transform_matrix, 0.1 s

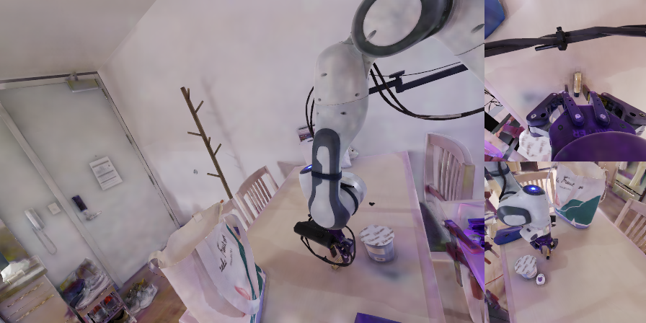R 452 -63 36, -1 0 -100, 88 -47 -1, 40. Camera 266 519 620, 56 -79 -24, -81 -46 -37
matrix: 0.473 0.881 -0.009 0.452 0.881 -0.473 -0.001 -0.063 -0.005 -0.008 -1.000 0.036; gripper: 0.040

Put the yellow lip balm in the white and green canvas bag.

matrix: 0.471 0.882 0.000 0.461 0.882 -0.471 0.001 -0.064 0.000 0.000 -1.000 0.018
